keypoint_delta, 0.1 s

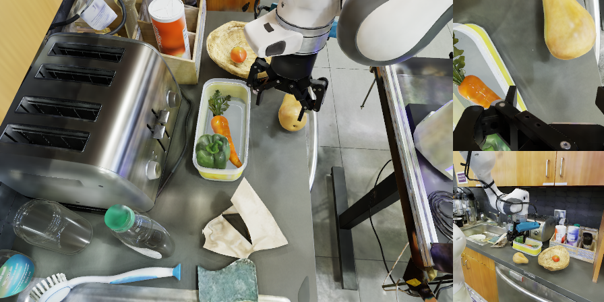R 111 505 356, -4 99 -14, 89 -3 -45, 87. Camera 607, 0 89 46, 100 0 0

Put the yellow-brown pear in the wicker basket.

R526498515500500499511502525
